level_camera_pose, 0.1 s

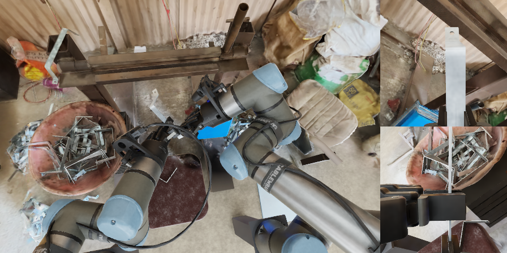R -6 562 187, -73 66 -20, 22 50 84, 2. L -38 543 208, 22 49 84, 73 -66 20, 18. Camera 1286, 6 94 34, 100 -6 0
R499640297427566480522550584002 L490636302522549584573434520018

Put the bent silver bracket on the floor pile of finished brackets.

R499640297427566480522550583000 L490636302522549584573434520046
